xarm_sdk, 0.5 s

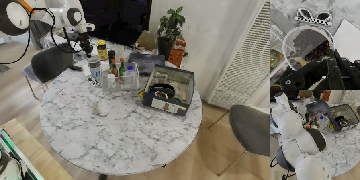R 680 305 170, -1 -16 -99, 6 99 -16, 4. Camera 131 -473 735, 59 41 -70, 59 -81 3
arm.set_servo_cartesian([680.3, 305.0, 169.8, -170.8, -0.1, 176.6])
arm.set_gripper_position(36)

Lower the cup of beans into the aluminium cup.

arm.set_servo_cartesian([683.8, 307.3, 146.5, -171.6, 1.0, 175.6])
arm.set_gripper_position(3)
